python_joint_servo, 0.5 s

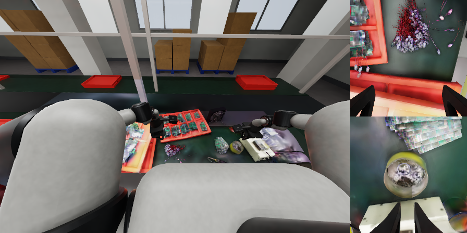R joints -30 87 -51 -113 -6 11 -55, 390 -369 142, 0 7 -100, 100 2 0, 13. L joints -26 66 -46 -144 -9 63 -63, 384 133 199, 0 -21 -98, -99 -13 2, 69. Torso joints 660. Base. Camera 63 61 669, 70 -1 -72, 0 -100 1
right.servo_j([-0.529, 1.523, -0.884, -1.972, -0.102, 0.198, -0.956])
right.gripper.move(0.013)
left.servo_j([-0.456, 1.149, -0.795, -2.519, -0.158, 1.103, -1.098])
left.gripper.move(0.069)
torso.move(0.660)
base.move(0.000, 0.000, 0.000)

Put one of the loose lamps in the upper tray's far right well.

right.servo_j([-0.571, 1.597, -0.876, -1.994, -0.030, 0.135, -0.974])
right.gripper.move(0.014)
left.servo_j([-0.541, 0.855, -1.168, -2.473, -0.262, 1.277, -0.932])
left.gripper.move(0.070)
